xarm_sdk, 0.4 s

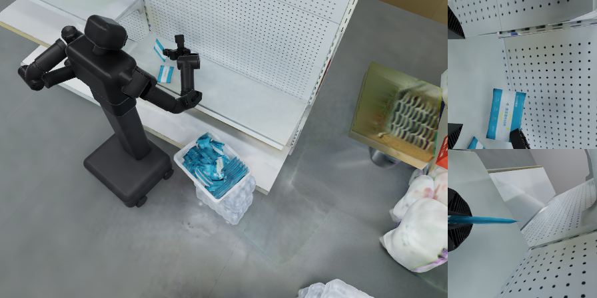R 432 62 99, 2 90 -43, 92 -18 -35, 9. L 263 233 112, 95 -13 -27, -15 -99 -3, 94. Camera -527 -1177 1715, 37 28 -89, 64 -77 2
right.set_servo_cartesian([431.9, 62.2, 98.6, -140.5, -56.4, 44.1])
right.set_gripper_position(77)
left.set_servo_cartesian([263.2, 232.5, 112.4, -173.8, -74.1, -14.5])
left.set_gripper_position(850)

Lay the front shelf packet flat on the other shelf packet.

right.set_servo_cartesian([381.1, 14.1, 100.2, -116.8, -44.6, 7.7])
right.set_gripper_position(0)
